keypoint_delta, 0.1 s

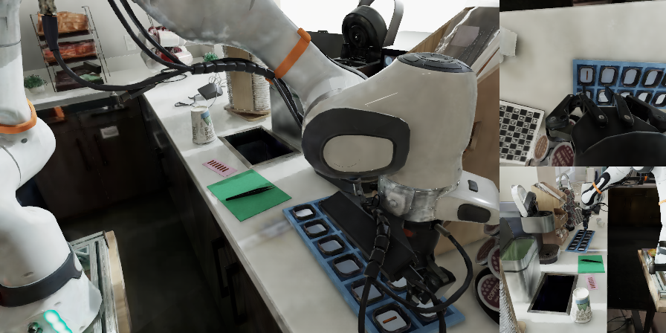R 193 422 335, 5 100 2, -33 0 94, 50. Camera 468, -4 49 87, 100 9 0

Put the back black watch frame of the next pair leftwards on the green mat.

R509497525506500497505501507
